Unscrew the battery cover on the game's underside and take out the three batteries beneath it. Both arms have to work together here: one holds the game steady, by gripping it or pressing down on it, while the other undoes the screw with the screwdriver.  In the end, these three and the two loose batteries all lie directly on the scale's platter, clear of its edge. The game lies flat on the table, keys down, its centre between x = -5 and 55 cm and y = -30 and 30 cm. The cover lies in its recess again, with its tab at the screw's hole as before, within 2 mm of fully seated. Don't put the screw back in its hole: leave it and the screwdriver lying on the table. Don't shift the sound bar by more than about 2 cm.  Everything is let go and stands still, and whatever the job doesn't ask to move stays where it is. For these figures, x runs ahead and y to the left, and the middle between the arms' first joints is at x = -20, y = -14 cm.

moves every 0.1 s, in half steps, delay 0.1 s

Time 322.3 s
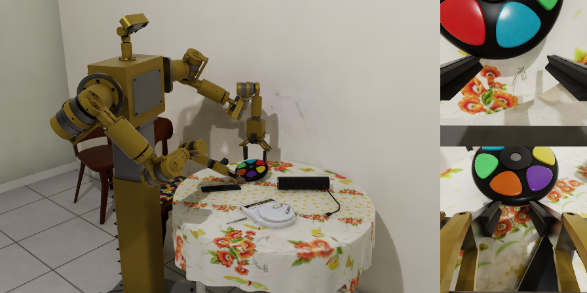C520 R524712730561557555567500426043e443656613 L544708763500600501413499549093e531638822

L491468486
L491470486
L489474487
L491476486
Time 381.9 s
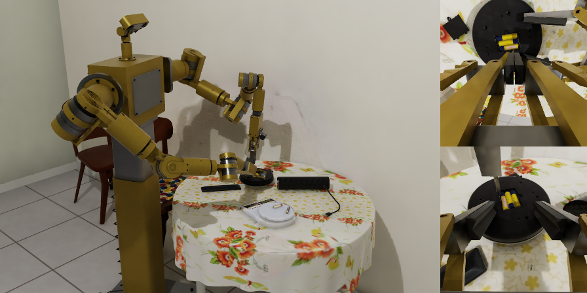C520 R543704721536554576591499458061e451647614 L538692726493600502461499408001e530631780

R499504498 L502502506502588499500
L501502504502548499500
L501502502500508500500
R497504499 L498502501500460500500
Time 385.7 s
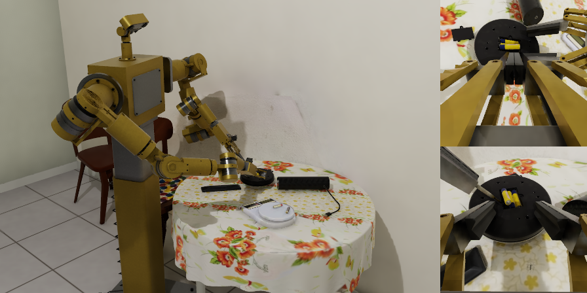C520 R543704721536554576591499458062e451647613 L531696729561576477482484403001e485673794

R498504501 L491512505500498487500
L495508504
R497504499
hold
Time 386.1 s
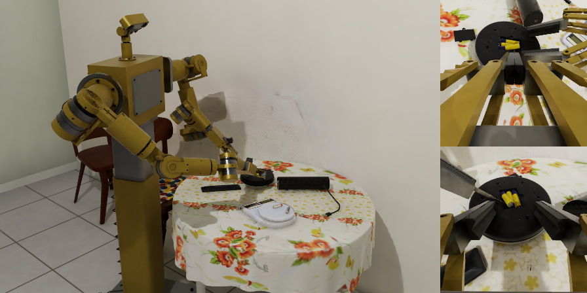C520 R543704721536554576591499458062e451647613 L530698730567570477482485403001e482675800

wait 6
R497504499
hold
hold
hold
hold
R501490502
R502478506
R499470504498500501494
R498464505500498500494
R499476503499498498495
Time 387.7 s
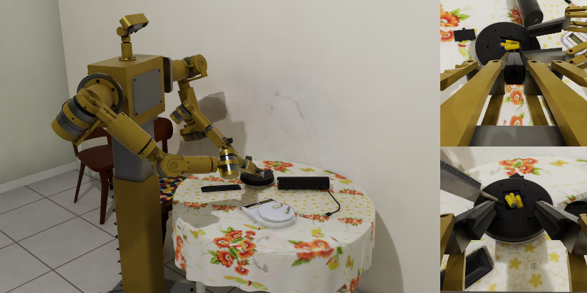C520 R542702722534556576591501458059e452646613 L530698730567570477482485403001e482675800

R500494500
hold
hold
hold
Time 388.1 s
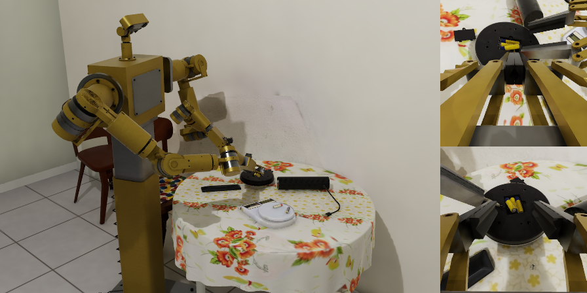C520 R542700722534556576591500459057e453646612 L530698730567570477482485403001e482675800

R500500500500500500495
R499500503500500500495
R499500503500500500492
R497502503500502500492
R497502503500502500492
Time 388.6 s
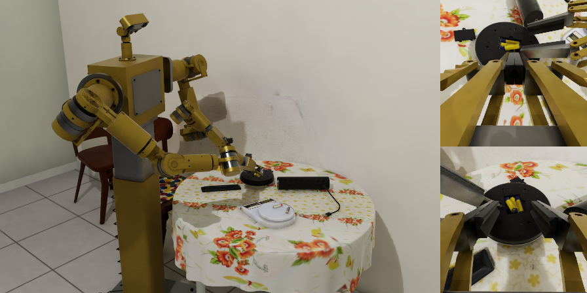C520 R541700722534556576591500459049e453646612 L530698730567570477482485403001e482675800

R497502503499500498492
R499504504500500500492
R500506506500500500492
R503508508500500500492
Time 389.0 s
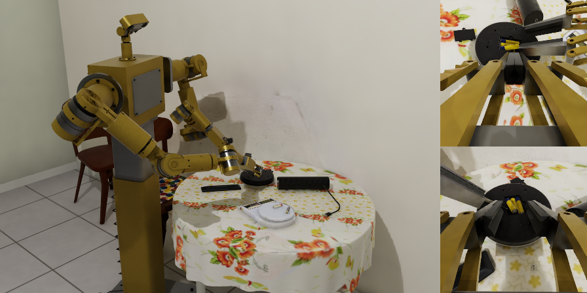C520 R541700722535556575591499458038e452646612 L530698730567570477482485403001e482675800

R503508509500500500492
R504508511500500500492
R502508512502500499492
R501504508503500501492
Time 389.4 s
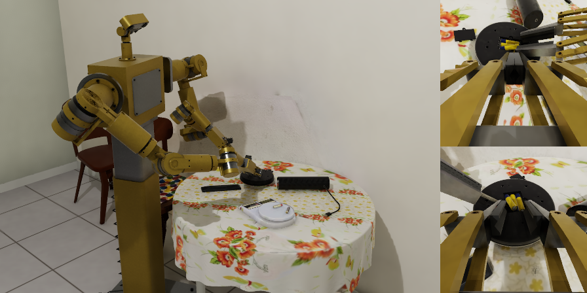C520 R542703723535556575591498459027e452646614 L530698730567570477482485403001e482675800

R499502503501500502492
R500500500500500500492
R499500503500500500492
R498500501500500500492
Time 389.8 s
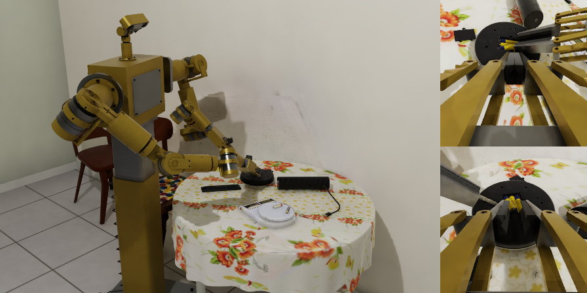C520 R543703724535556575591499458016e452645615 L530698730567570477482485403001e482675800

R500498500500500500494
R500500500500500500495
R501500502500500500495
R500500500500500500495
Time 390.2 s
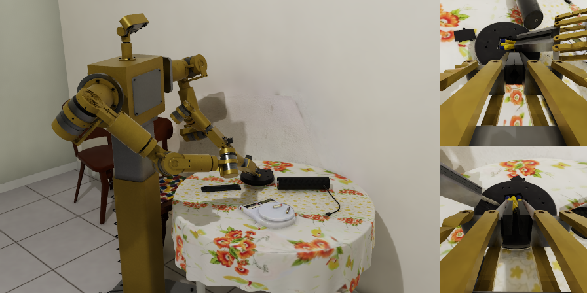C520 R542703724535556576591500459006e452645616 L530698730567570477482485403000e482675800

hold
hold
hold
hold
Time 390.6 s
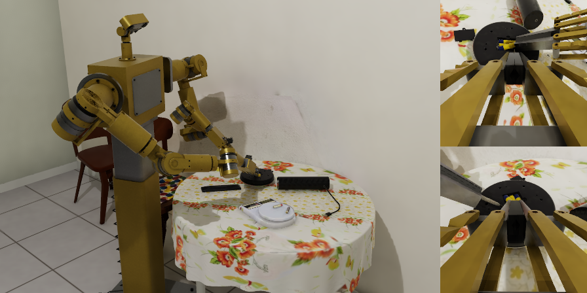C520 R542703724535556576591500458000e452645616 L530698730567570477482485403000e482675800

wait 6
R500500500500500500522
R500500500500500500522
R500500500500500500518
hold
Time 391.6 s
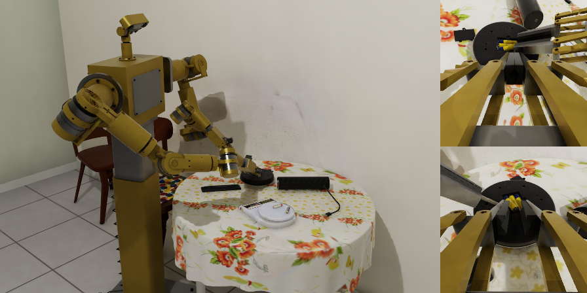C520 R542703724535556576591500458019e452645616 L530698730567570477482485403000e482675800

hold
hold
hold
R497488492500500500524
R497476484500500500524
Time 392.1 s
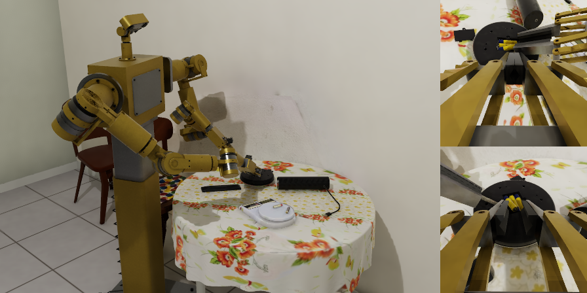C520 R542702725535555576591500458024e452646615 L530698730567570477482485403000e482675800

R501484485499500498516
R502496493
hold
hold
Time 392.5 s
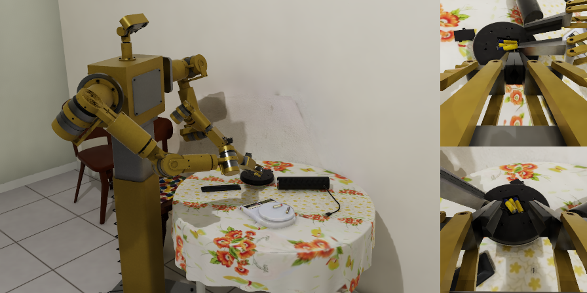C520 R542699723535555576591499458043e452646612 L530698730567570477482485403000e482675800

hold
R500502500500500500495
R498502501500502500495
R498502501500502500495
R498502501500500500492
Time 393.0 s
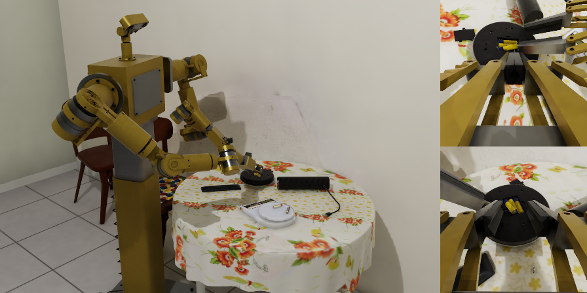C520 R542699723536555575591499458039e452646612 L530698730567570477482485403000e482675800

R499502503501500502495
R499502503500502500492
R499504504500502500492
R500506506500500500492
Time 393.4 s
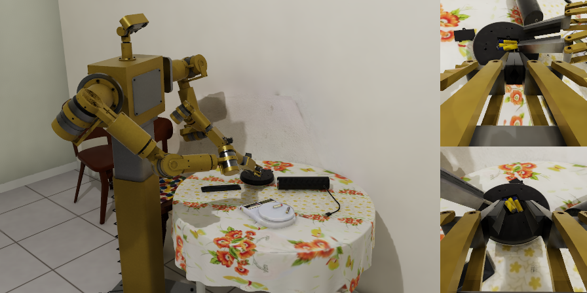C520 R542700723536555575590499457030e452646612 L530698730567570477482485403000e482675800

R501508508500500500495
R502508512
R504508511
R504508511
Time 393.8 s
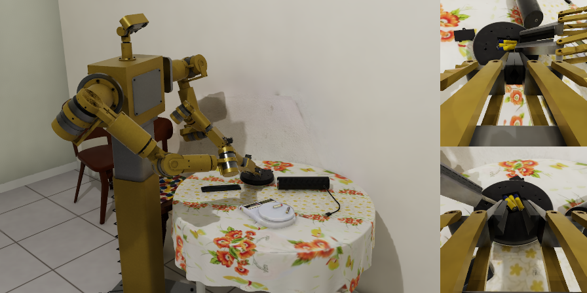C520 R542703724536556575591498458024e452646614 L530698730567570477482485403000e482675800

R502504506501500502495
R499500503501500502495
R499500503500502500492
R499502503500502500492
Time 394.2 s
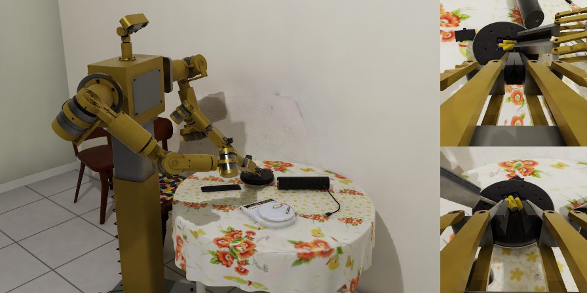C520 R543703725536556575590500457019e452645616 L530698730567570477483485403000e482675800

R498502501500500500492
R500500500500500500494
R500500500500500500495
R500500500500500500495
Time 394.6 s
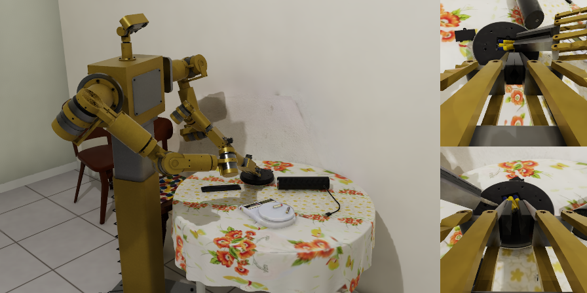C520 R543703725536555575590499457008e452646616 L530698730567570477483485403000e482675800

R500500500500500500495
hold
hold
hold
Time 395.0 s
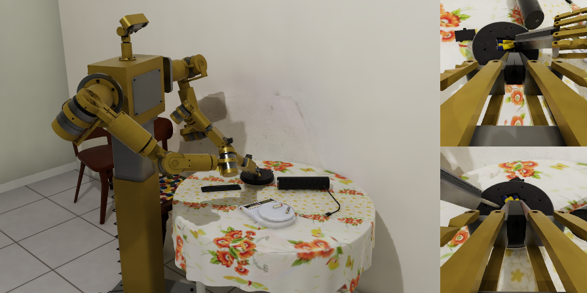C520 R543702725536555575590499457000e452646616 L530698730567570477483485403000e482675800

hold
R500500500500500500506
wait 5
R500500500500500500522
R500500500500500500522
R500500500500500500517
hold
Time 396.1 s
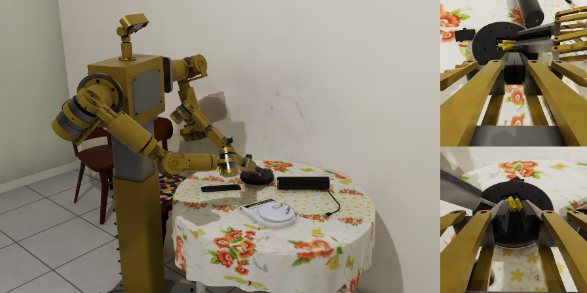C520 R543702725536555575590499457019e452646616 L530698730567570477483485403000e482675800

hold
hold
hold
R501488491500500500524
R502474482500500500524
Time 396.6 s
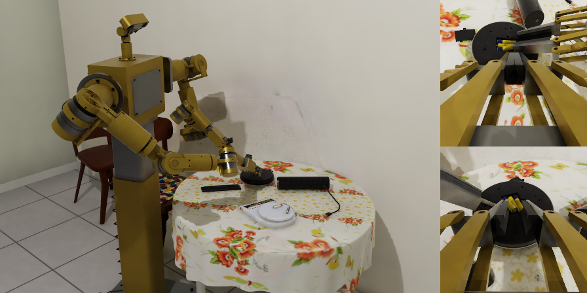C520 R542702725536555575590500457024e452646616 L530698730567570477483485403000e482675800

R504482486499500498516
R504496492
hold
hold
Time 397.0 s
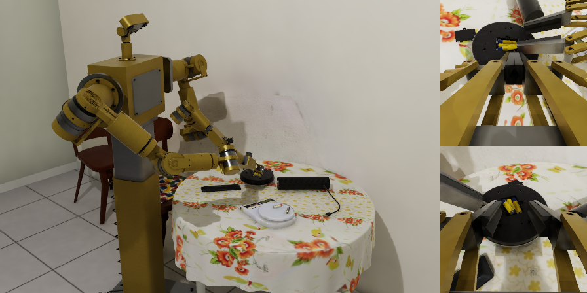C520 R543699724536555575590499457042e452646613 L530698730567570477483485403000e482675800

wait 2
R499502503500500500495
R497502503500500500495
R495502504500502500495
R495502504500502500492
R493504505500500500495
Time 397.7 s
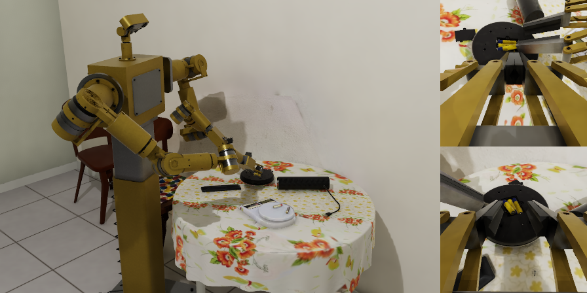C520 R542699724537555575590499456037e452646613 L530698730567570477483485403000e482675800

R495504504500500500492
R498506505500500500492
R500506506500500500492
R503506509501500502495
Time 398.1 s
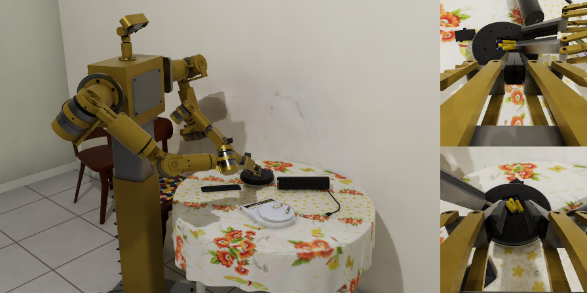C520 R542701724537555575590499456026e452647614 L530698730567570477483485403000e482675800

R503508509
R504508511
R501508510
R501504508500500500495
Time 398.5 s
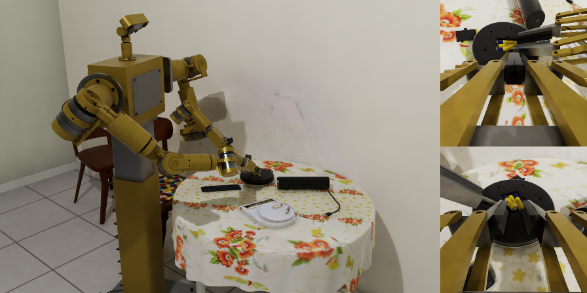C520 R542703726536556574590499457024e452646616 L530698731568570478483485403000e482675800

R499500504500500500495
R501498502500500500492
R500500500500500500492
R498500501500500500492
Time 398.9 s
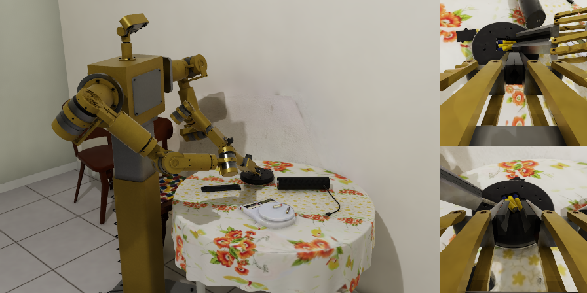C520 R543703726537556575590499456017e452645617 L530698731568570478483485403000e482675800

R499500503500500500494
R500500500500500500495
R500500500500500500495
R500500500500500500495
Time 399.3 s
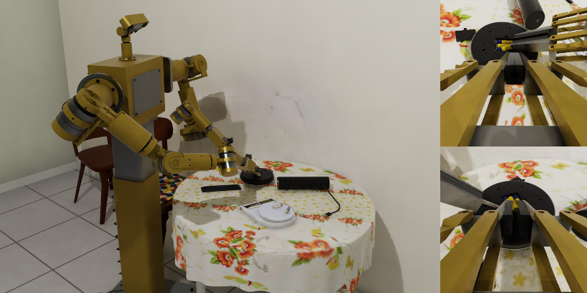C520 R542703727536556575590500456006e452645617 L530698730568570477483485403000e482675800

hold
hold
hold
hold
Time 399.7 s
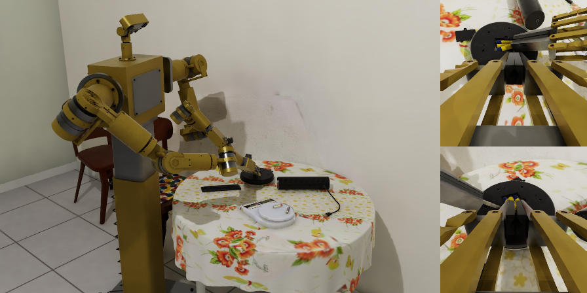C520 R542703727536556575590500456002e452645617 L530698730568570477483485403000e482675800

R502500499500500500506
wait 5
R500500500500500500520
R500500500500500500520
R500500500500500500516
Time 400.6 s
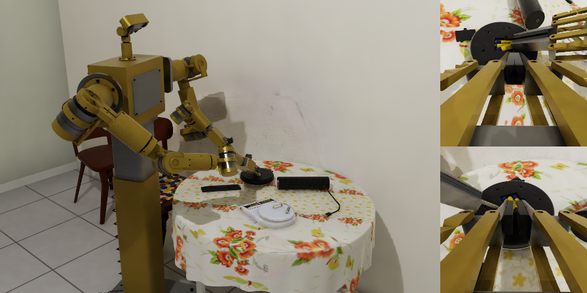C520 R543703726537555574590499456012e452645617 L530698730568570477483485403000e482675800

R498500501500500500505
hold
hold
hold
R500488489500500500524
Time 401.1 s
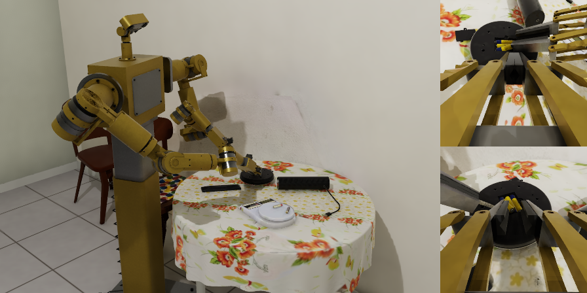C520 R544703726537556574590499456020e452645617 L530698730568570477483485403000e482675800

R503476478500500500524
R505484483499500498517
R504494492499500498505
hold
